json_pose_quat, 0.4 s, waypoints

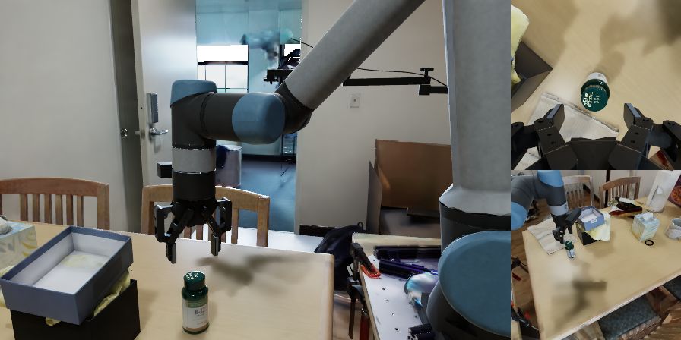R 470 -32 154, 2 4 -100, -77 -63 -4, 70. Camera 253 522 443, 18 -96 -22, -98 -19 1
{"arm": {"position": [0.470, -0.032, 0.154], "rotation": [0.022, -0.904, 0.427, 0.002], "gripper": 0.070}}

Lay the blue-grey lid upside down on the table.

{"arm": {"position": [0.499, -0.074, 0.193], "rotation": [0.233, -0.904, 0.351, -0.067]}}
